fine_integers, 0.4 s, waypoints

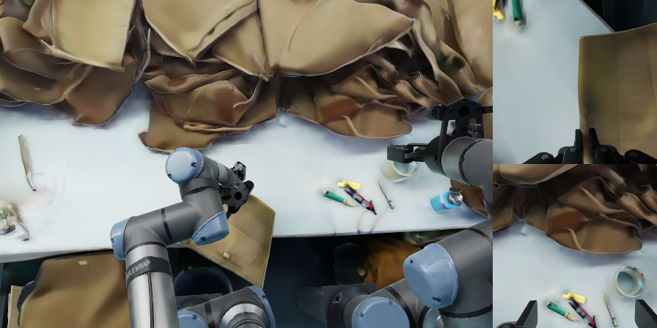R 373 -285 402, 44 -1 -90, 2 -100 2, 88. L 362 84 145, 4 -38 -93, -75 60 -27, 9. Camera 140 108 1096, 29 -5 -95, -6 -100 3
37260,-28539,40188,30441,328,7107,8757,36161,8445,14482,12339,-26986,5510,922

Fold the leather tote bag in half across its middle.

37260,-28542,40188,30440,328,7107,8760,33794,10353,12480,12409,-27052,6116,24
